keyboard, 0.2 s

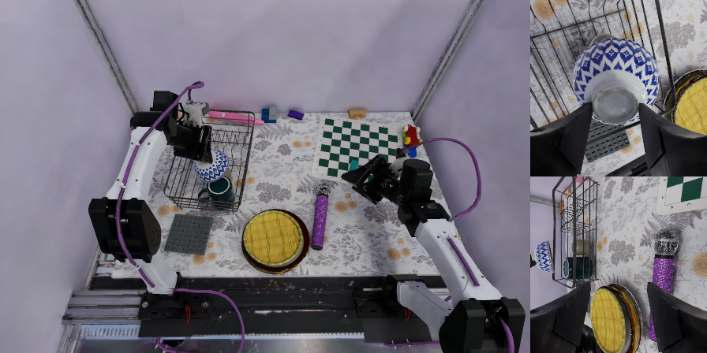R 250 720 485, -44 42 79, 63 77 -6, 65. L -189 704 560, 39 81 44, 89 -22 -39, 50. Camera 917, 0 82 57, 100 0 0

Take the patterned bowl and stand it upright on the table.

R> a15 r16 w15 k2 q6 j6 x15 L> d26 r3 s5 i2 l7 x41
